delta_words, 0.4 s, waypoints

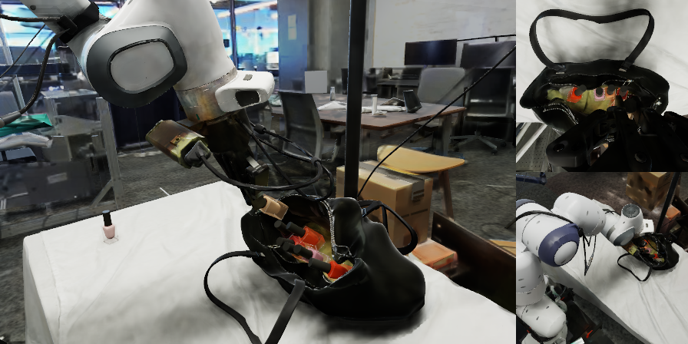R -14 228 554, 28 94 21, -53 -3 85, 17. Camera 421, -1 31 95, 100 4 0

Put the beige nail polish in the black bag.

R right 23 up 4 near 7 tipaway 1 ccw 3 tipright 4 close 17
